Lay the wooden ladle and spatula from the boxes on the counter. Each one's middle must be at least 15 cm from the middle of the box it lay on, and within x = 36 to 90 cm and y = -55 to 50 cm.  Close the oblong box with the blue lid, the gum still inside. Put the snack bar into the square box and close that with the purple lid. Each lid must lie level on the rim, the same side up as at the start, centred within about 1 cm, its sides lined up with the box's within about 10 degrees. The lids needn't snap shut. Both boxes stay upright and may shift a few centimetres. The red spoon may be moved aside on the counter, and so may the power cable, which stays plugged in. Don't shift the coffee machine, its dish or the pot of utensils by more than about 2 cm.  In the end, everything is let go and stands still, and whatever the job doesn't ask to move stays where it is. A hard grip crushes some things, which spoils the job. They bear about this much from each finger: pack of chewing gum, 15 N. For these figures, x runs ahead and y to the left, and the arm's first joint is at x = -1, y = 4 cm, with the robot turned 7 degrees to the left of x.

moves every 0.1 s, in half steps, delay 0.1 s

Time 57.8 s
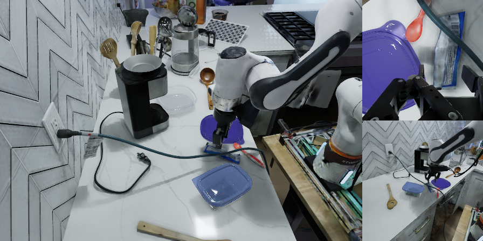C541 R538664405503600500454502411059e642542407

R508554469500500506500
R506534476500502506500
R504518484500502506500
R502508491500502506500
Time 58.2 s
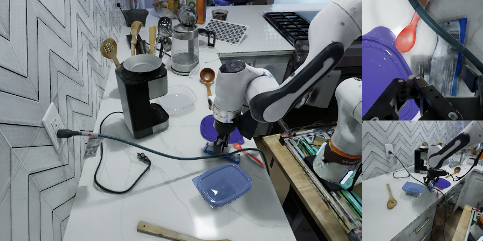C541 R539671402503600500455502411059e638543406

R502504493500504506500
R502504493500504506500
R502504493500504506500
R503504495500502506460
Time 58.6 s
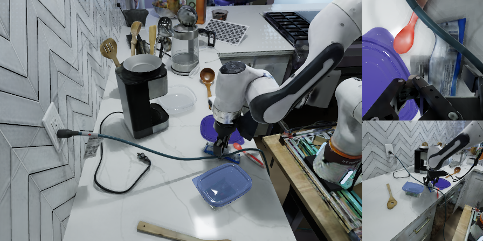C541 R538672401503600500455501411059e638543406

R505502496499502504460
R504500501499502502460
R507500504500500500460
R506500507500500500460
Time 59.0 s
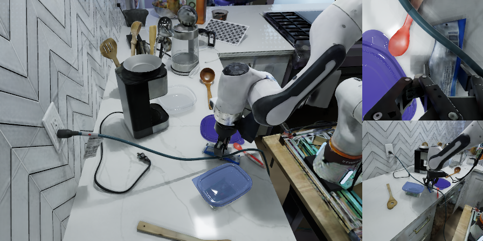C541 R538672400500600500454500411045e639543406

R504500505500500500460
hold
hold
hold
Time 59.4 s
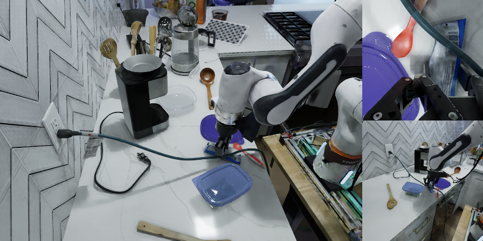C541 R539672401500600500453500412045e640543406

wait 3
R493478512
R490456524
R482446547
R478444562
R481456559
R483434552501496496490
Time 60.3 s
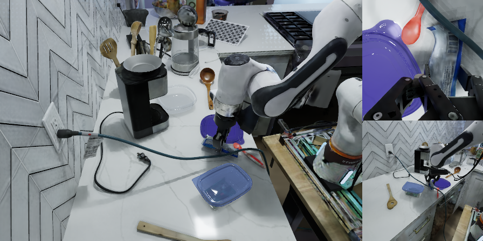C541 R537667406498600499453498412045e642542407

R487406543501496496490
R489416528501496496490
R493434521501496496490
R499464513503496495490
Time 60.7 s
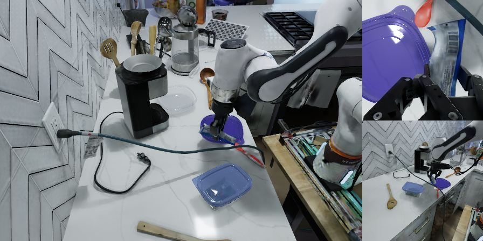C541 R534658412498600499453498412045e644542408

R503484510502496493490
R503494510502496493490
R503494510502496493490
R498494509503496495490
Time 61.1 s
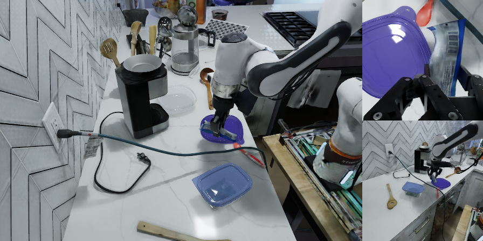C541 R535656412499600499453498412045e646542408

R496494507
R494498502
R496502499
R497504497
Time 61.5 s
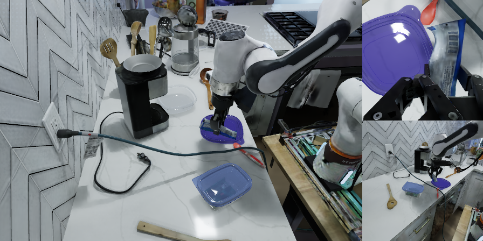C541 R535654413500600500454500411045e646542408

R499504498
hold
hold
hold
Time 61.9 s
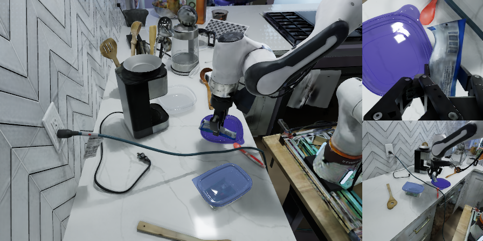C541 R535655413501600500455500411045e645542408

hold
R486496523
R472494547500498500490
R457494568500494500490
R450496580500492500490
R446498583499492498490
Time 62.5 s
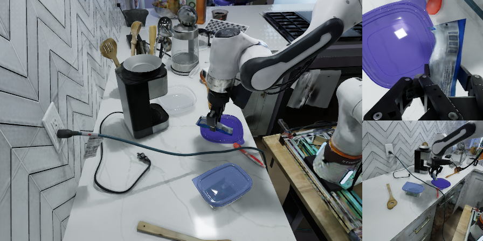C541 R531654419500600500456500410045e642542409

R446500582499492498490
R445500578499492498490
R444498574497494497490
R443498572495494497490
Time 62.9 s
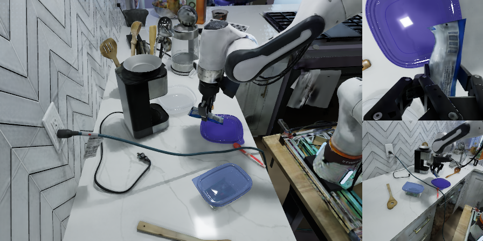C541 R524653432500600502459502409045e635544410

R441498572495494497490
R441498572496494499490
R441500572494494500490
R441500572494492500490
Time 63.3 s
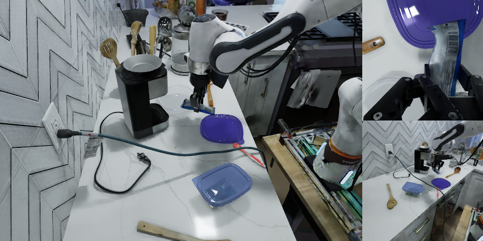C541 R517652444500600503462503407045e627546411

R439500573494492500490
R439498573494492500490
R437498573494494500490
R437500573494494500490
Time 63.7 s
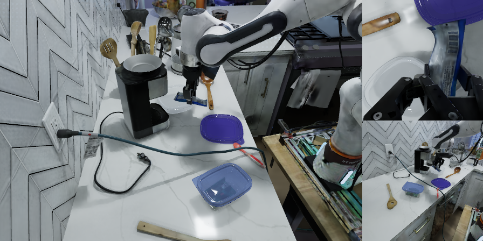C541 R511651456501600502466502406045e618550413

R436500576494494500490
R436504576494496500490
R434506576494496500490
R441526564
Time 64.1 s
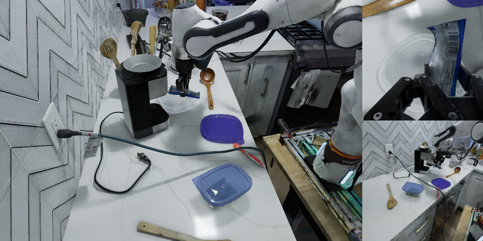C541 R504650467501600502469502405045e610555417

R447544554
R460562534
R471572516
R478574504495500504490
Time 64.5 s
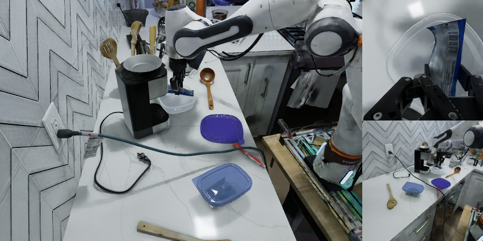C541 R499655475503600502470503405045e602562420

R480572502495502505490
R481572499496502507490
R485574498496502509490
R486556496496500509490
